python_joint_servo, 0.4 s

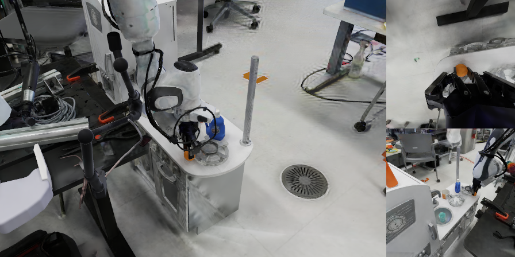R joints -15 71 -1 -99 -1 172 -9, 536 -154 34, 0 -1 -100, 10 100 -1, 36. Camera 85 -890 865, 41 65 -64, 84 -54 0
arm.servo_j([-0.267, 1.242, -0.019, -1.736, -0.016, 3.003, -0.154])
arm.gripper.move(0.036)

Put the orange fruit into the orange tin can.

arm.servo_j([-0.202, 1.018, -0.035, -1.905, 0.039, 2.942, -0.033])
arm.gripper.move(0.000)
